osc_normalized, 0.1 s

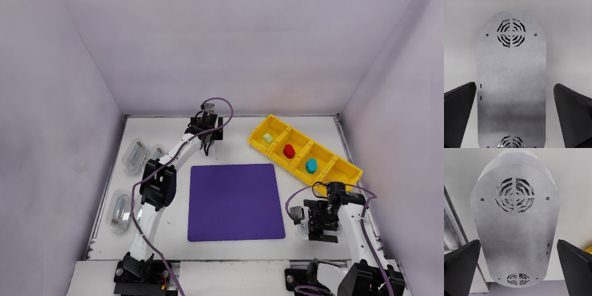R 174 -339 86, 0 17 -98, 100 -1 0, 85. L 585 110 87, 75 3 -66, 4 -100 -1, 88. Camera -83 6 989, 55 3 -84, 4 -100 -1

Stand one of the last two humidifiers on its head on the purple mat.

[0.000, 0.000, 0.000, 0.000, 0.000, 0.000, -0.79, -0.001, -0.004, 0.000, 0.000, 0.000, 0.000, -0.80]
